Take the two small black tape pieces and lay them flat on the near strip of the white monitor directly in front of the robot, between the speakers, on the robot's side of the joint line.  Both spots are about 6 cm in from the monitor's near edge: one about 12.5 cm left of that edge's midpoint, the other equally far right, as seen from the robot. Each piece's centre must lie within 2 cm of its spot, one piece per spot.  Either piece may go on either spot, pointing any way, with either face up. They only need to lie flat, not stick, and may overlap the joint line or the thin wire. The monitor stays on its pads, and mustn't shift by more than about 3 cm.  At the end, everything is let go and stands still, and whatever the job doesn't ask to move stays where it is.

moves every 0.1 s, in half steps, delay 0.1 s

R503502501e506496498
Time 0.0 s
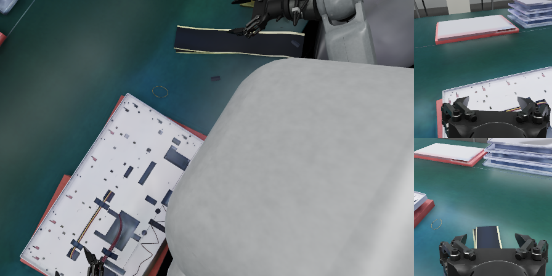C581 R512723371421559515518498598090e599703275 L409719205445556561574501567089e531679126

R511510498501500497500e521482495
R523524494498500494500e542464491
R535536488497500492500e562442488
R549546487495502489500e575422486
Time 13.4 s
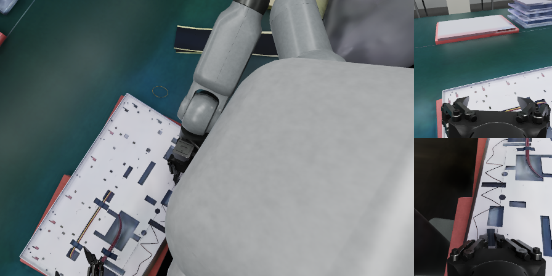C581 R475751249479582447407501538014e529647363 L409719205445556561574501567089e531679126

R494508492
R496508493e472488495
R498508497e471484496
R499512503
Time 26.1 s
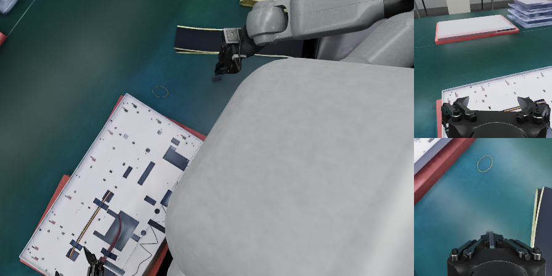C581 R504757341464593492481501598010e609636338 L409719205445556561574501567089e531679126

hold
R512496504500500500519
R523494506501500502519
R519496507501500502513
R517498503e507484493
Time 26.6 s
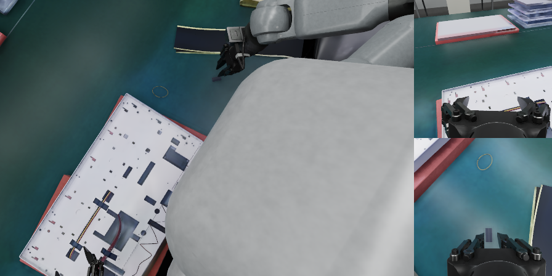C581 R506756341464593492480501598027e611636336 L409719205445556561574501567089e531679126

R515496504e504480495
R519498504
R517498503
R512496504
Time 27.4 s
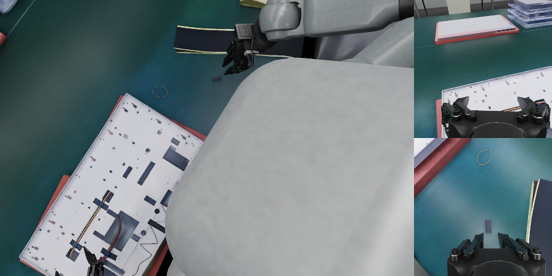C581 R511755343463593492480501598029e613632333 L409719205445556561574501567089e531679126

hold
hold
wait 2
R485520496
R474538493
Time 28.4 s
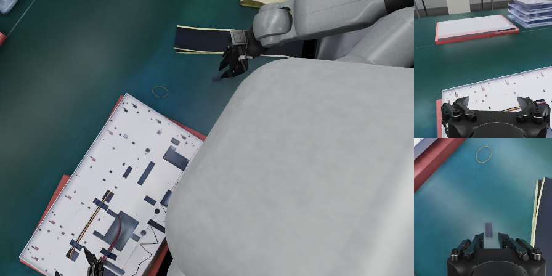C581 R508762342463593492481501598029e607632340 L409719205445556561574501567089e531679126

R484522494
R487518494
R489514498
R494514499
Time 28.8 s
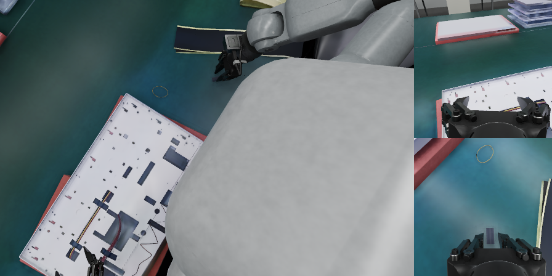C581 R505766341463593492481501598029e601633345 L409719205445556561574501567089e531679126

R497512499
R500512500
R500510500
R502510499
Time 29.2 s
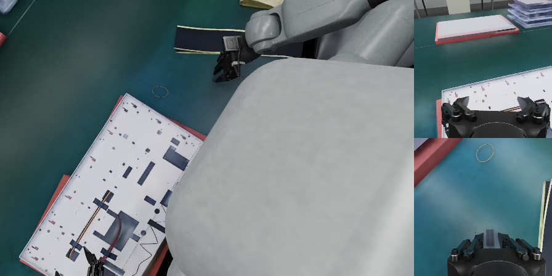C581 R504768341463593492480500598029e599634347 L409719205445556561574501567089e531679126

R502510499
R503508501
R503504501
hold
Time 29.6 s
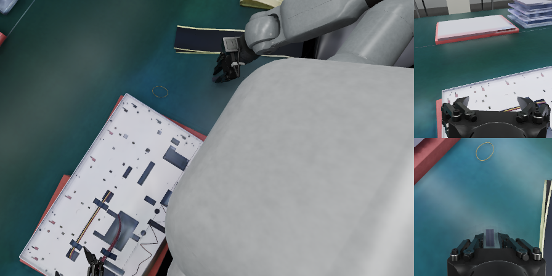C581 R504769341463593492480500598029e598634348 L409719205445556561574501567089e531679126

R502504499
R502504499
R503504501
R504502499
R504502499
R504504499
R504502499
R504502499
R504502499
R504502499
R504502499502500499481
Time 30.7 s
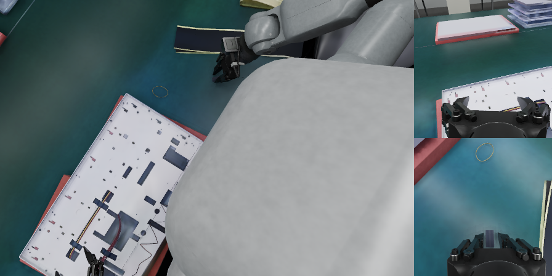C581 R503769341463593492480500598029e598634348 L409719205445556561574501567089e531679126

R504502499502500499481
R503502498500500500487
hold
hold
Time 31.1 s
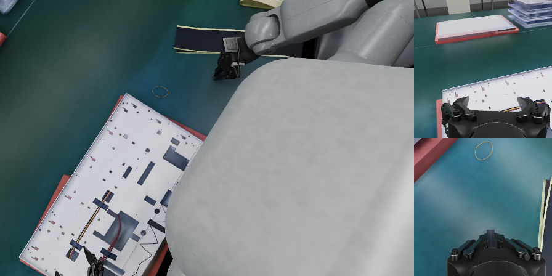C581 R504769341463593493481500598014e598634348 L409719205445556561574501567089e531679126

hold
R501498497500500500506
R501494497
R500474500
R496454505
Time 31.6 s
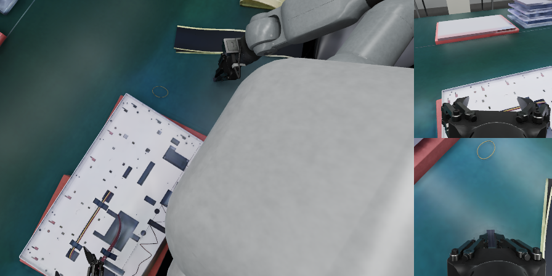C581 R505769340464593492480501598014e599634347 L409719205445556561574501567089e531679126

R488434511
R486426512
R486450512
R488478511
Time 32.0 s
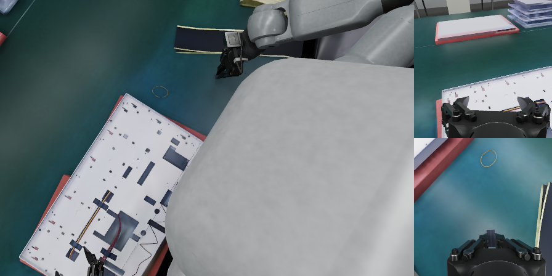C581 R505759339465593492480501598014e606633341 L409719205445556561574501567089e531679126

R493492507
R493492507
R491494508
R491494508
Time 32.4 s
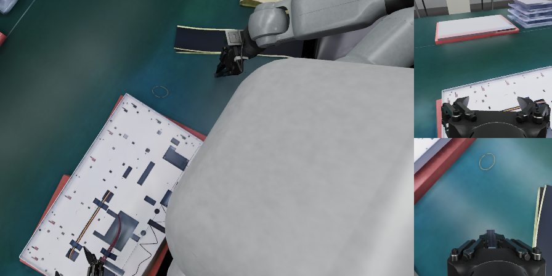C581 R505757340464593492480501598014e608633339 L409719205445556561574501567089e531679126

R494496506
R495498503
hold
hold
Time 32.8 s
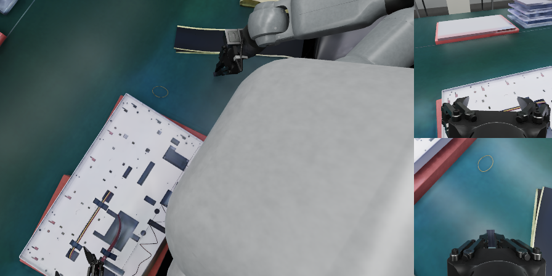C581 R504757341463593493480500598014e608633339 L409719205445556561574501567089e531679126

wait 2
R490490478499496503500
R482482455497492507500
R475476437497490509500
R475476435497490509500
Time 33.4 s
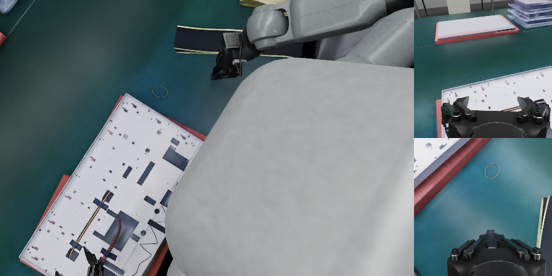C581 R501754335460591491477500597014e608633339 L409719205445556561574501567089e531679126

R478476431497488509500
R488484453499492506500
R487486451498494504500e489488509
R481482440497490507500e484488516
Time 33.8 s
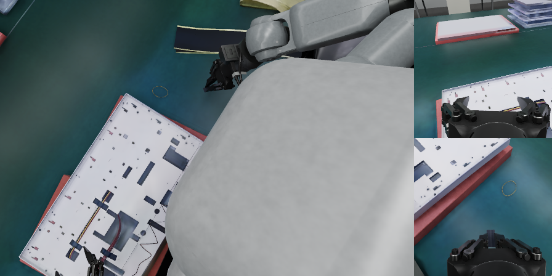C581 R496749325456589487471499596014e608633339 L409719205445556561574501567089e531679126

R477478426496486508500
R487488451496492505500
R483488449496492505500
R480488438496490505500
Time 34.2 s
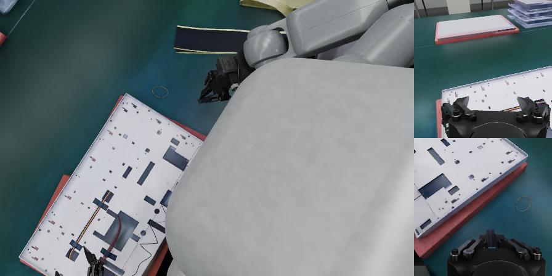C581 R492746314452586483465499594014e605631342 L409719205445556561574501567089e531679126

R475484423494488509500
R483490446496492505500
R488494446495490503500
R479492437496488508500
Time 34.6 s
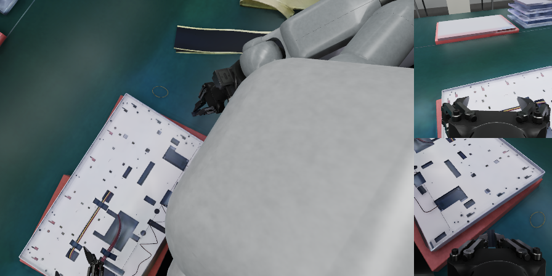C581 R487743303449583478460499591014e600633346 L409719205445556561574501567089e531679126

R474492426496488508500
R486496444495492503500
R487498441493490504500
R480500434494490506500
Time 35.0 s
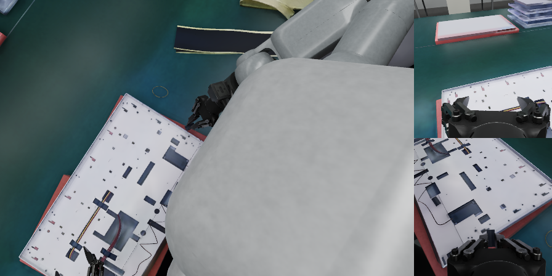C581 R482741292446580473454499589014e592634352 L409719205445556561574501567089e531679126

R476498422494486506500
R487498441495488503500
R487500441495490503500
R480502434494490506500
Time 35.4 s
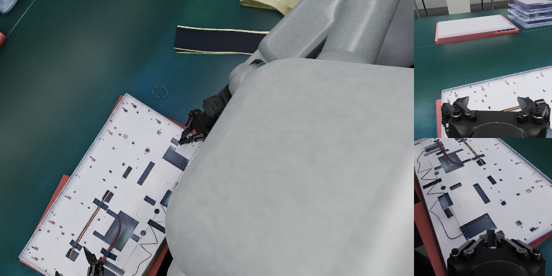C581 R477741281445577468449499586014e580638358 L409719205445556561574501567089e531679126

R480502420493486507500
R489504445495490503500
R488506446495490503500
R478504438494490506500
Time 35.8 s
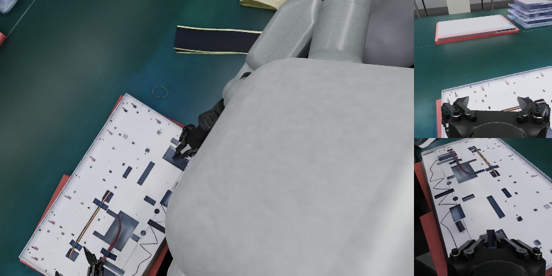C581 R473741270444573462443499582014e566642362 L409719205445556561574501567089e531679126

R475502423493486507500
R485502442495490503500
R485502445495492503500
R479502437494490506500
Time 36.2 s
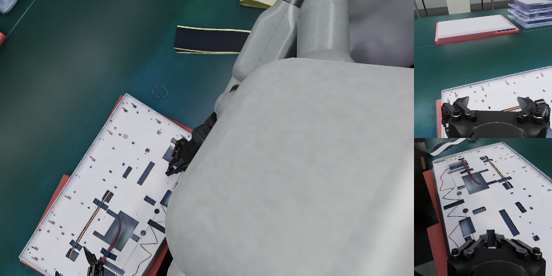C581 R468741258443569456438500579014e552649364 L409719205445556561574501567089e531679126

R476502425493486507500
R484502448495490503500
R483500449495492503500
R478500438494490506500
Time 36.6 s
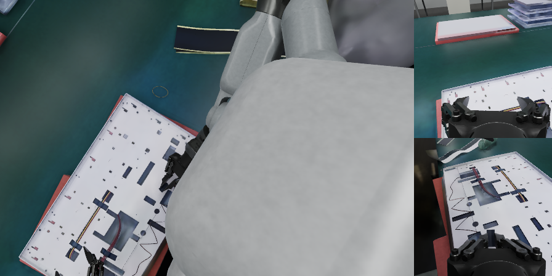C581 R464741247444565449433500574014e540655363 L409719205445556561574501567089e531679126

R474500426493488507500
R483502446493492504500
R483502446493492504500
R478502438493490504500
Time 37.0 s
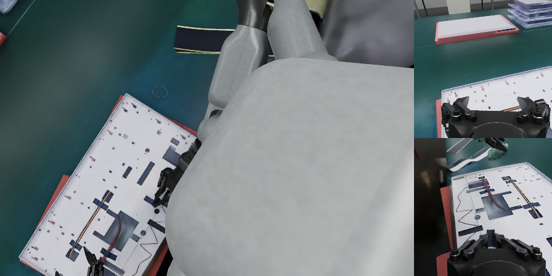C581 R459741236444561444429500570014e529661359 L409719205445556561574501567089e531679126

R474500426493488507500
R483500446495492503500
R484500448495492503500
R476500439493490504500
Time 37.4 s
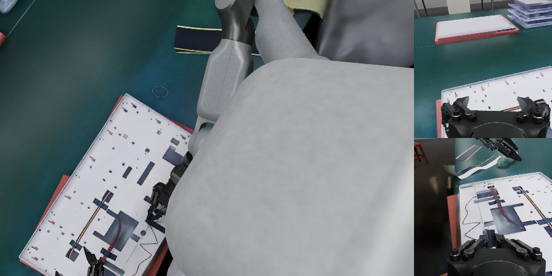C581 R455741225446557438425500566014e520667355 L409719205445556561574501567089e531679126

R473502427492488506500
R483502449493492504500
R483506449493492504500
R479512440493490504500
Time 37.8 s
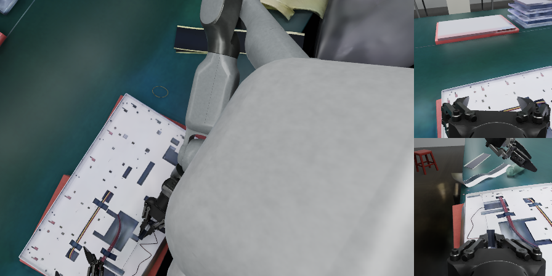C581 R450741214448552432421500561014e511672349 L409719205445556561574501567089e531679126

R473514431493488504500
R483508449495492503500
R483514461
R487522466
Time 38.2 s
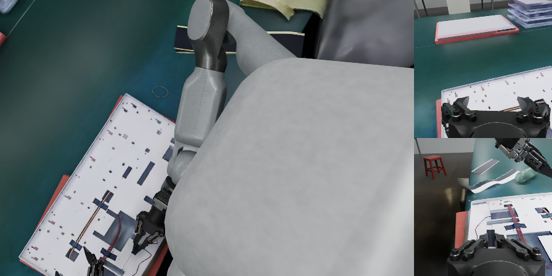C581 R445743203451548427417500556014e504677342 L409719205445556561574501567089e531679126

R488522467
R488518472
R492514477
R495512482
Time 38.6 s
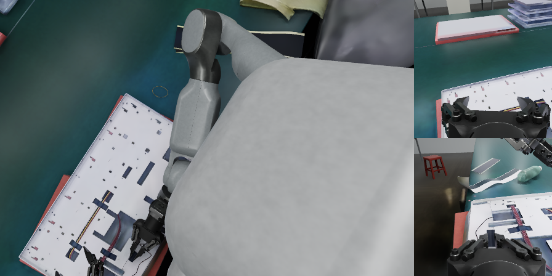C581 R442747198451548427417500556014e501680337 L409719205445556561574501567089e531679126

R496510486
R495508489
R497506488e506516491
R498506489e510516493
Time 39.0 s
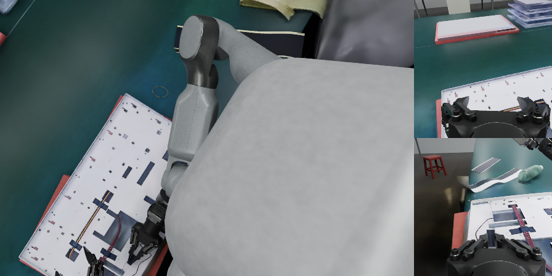C581 R441749195451548427417500556014e500682335 L409719205445556561574501567089e531679126

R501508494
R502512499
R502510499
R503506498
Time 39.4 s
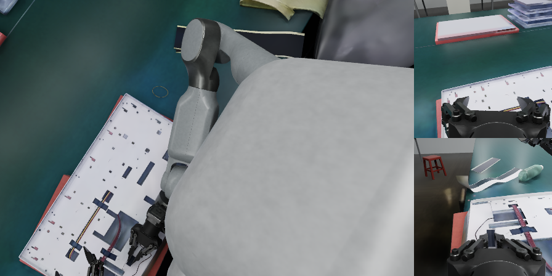C581 R440750195451548427417500556014e501684334 L409719205445556561574501567089e531679126

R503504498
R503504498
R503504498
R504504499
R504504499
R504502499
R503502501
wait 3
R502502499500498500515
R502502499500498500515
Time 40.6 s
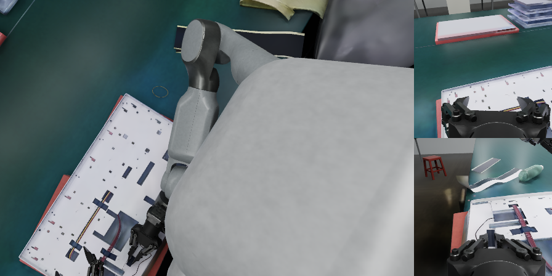C581 R441750194451547427417500556016e501685334 L409719205445556561574501567089e531679126

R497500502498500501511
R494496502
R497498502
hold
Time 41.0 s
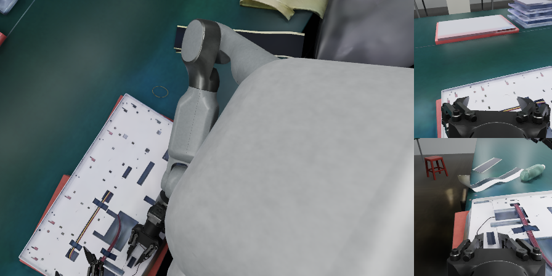C581 R441751194451547426417500555028e501684334 L409719205445556561574501567089e531679126

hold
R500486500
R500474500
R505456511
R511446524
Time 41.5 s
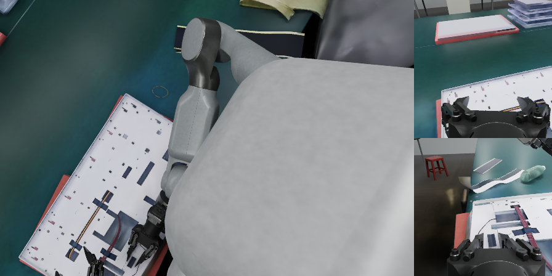C581 R442748194452547426416501555028e502683335 L409719205445556561574501567089e531679126

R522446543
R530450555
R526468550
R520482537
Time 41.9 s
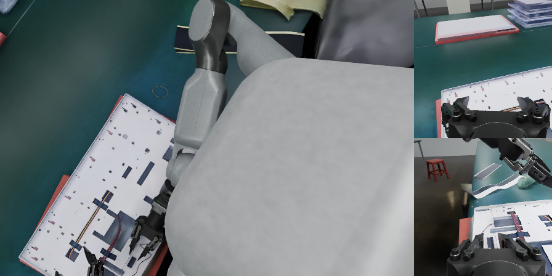C581 R446738202451547426417500555028e506677343 L409719205445556561574501567089e531679126

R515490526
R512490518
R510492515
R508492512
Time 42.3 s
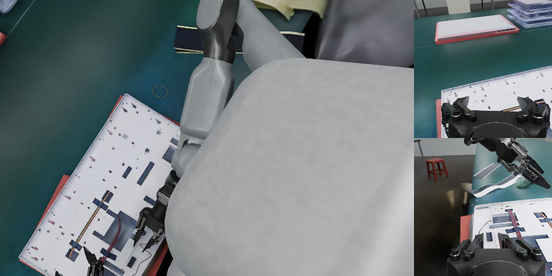C581 R449736207451547426417500555028e510674348 L409719205445556561574501567089e531679126

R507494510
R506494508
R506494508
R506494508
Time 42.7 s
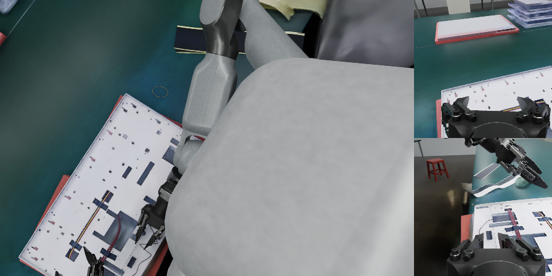C581 R450735209451547426417500555028e512672349 L409719205445556561574501567089e531679126

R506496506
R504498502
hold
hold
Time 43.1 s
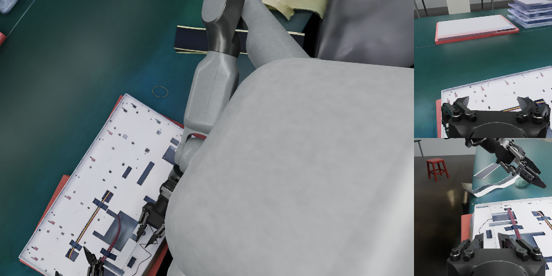C581 R451734210451547426417500555028e513672350 L409719205445556561574501567089e531679126

hold
hold
hold
hold
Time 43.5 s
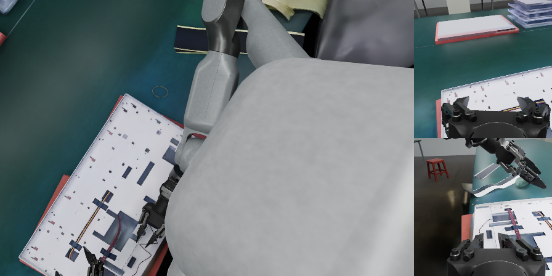C581 R451734210451547426417500555028e513672350 L409719205445556561574501567089e531679126

hold
hold
hold
hold
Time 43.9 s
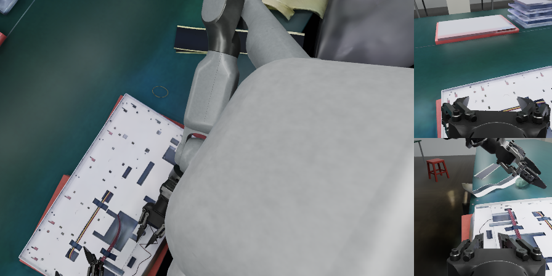C581 R451734210451547426417500555028e513672350 L409719205445556561574501567089e531679126

hold
hold
hold
hold
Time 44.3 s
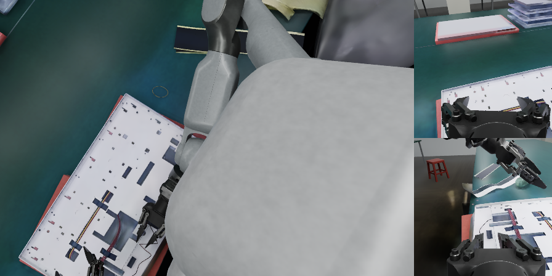C581 R451734210451547426417500555028e513672350 L409719205445556561574501567089e531679126

done
